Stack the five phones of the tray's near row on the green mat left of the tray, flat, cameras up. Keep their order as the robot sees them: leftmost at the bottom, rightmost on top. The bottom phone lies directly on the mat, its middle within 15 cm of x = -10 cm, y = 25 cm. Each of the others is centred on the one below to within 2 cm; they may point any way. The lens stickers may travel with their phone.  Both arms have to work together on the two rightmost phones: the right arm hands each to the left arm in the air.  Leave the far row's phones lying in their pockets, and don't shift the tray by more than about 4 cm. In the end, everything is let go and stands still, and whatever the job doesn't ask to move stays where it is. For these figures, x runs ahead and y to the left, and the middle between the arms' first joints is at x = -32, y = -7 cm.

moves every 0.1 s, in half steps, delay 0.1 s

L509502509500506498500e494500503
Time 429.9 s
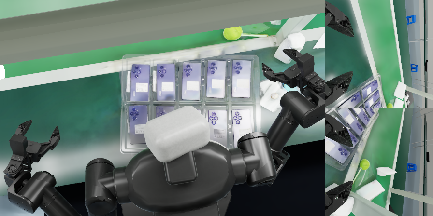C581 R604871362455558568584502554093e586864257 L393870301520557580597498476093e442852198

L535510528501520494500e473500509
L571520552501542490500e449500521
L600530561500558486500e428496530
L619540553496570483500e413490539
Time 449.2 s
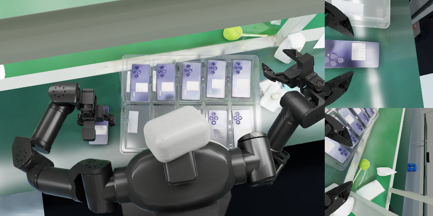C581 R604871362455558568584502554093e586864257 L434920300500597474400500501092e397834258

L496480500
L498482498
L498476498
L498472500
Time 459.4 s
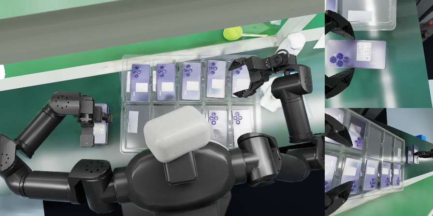C581 R565892335436575482481507598093e620846262 L434910304499600495400499501078e386816253

R512534429484474496500e528470505
R507516469492490499500e512488501
R503504490
hold
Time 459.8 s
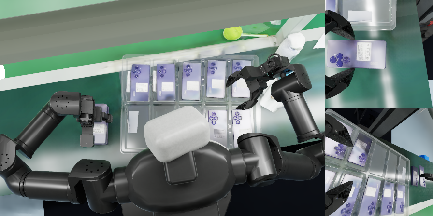C581 R567898323442574466466517593093e626840263 L434910304499600495400499501078e386816253

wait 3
R496502498502494498500e500500504
R485510492506482499500e499500512
R470518485514466498500e495502524
R460528476519454496500e495502532
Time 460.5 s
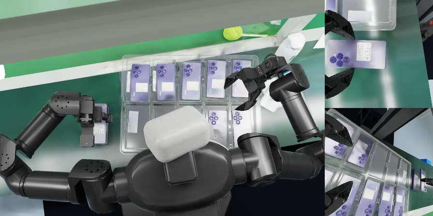C581 R566898322444575463461515591093e626840264 L434910304499600495400499501078e386816253

R453532467523442496500e494500540
R456536459523432496500e491500545
R465538452523426494500e491498549
R480538447523424494500e493494547
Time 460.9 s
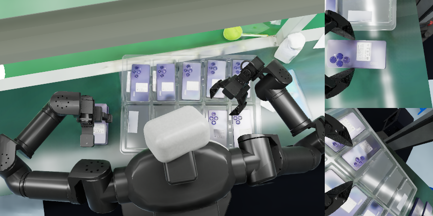C581 R557906314466583456424503565093e624840272 L434910304499600495400499501078e386816253

R492536447518426498500e495490542
R503534450514434498500e496490538
R513528457510444497500e497490530
R516520468508456497500e498492522
